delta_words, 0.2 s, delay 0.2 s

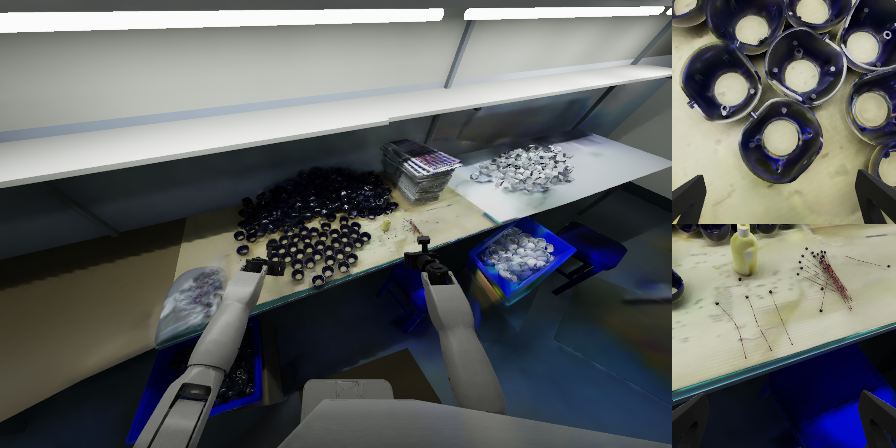R 354 716 442, 9 60 79, 99 -13 -2, 89. L -299 835 443, 7 87 49, 99 0 -14, 89. Base. Camera 913, 0 76 65, 100 0 0

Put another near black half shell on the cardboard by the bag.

R right 0 close 1 L left 9 down 31 away 5 tipnear 1 ccw 1 tipleft 1 open 1 B500500500
